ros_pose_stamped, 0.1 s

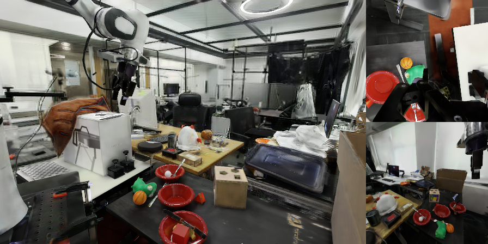R 370 191 492, -26 17 -95, -20 95 22, 67. Camera 164 -563 564, 57 80 -21, 82 -58 1
pose: {position: {x: 0.3704, y: 0.1914, z: 0.4923}, orientation: {x: 0.115, y: -0.981, z: -0.099, w: 0.123}}
gripper: {position: 0.0668}

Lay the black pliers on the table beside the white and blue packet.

pose: {position: {x: 0.3975, y: 0.1664, z: 0.4692}, orientation: {x: 0.139, y: -0.976, z: -0.097, w: 0.136}}
gripper: {position: 0.0330}
